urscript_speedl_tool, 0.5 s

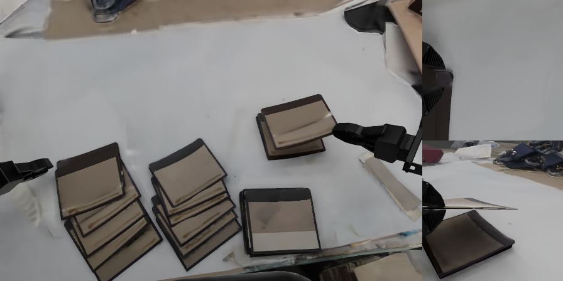R 342 587 329, -71 44 55, 41 89 -18, 3. L -478 674 257, 26 78 57, 79 -51 34, 22. Camera 720, 0 89 45, 100 0 0

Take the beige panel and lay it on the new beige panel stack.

speedl(in_tool([-0.006, 0.035, 0.020, 0.00, 0.00, 0.00]), a=5) # right
rq_move(255) # right
speedl(in_tool([0.000, 0.000, 0.000, 0.00, 0.00, 0.00]), a=5) # left
rq_move(194) # left
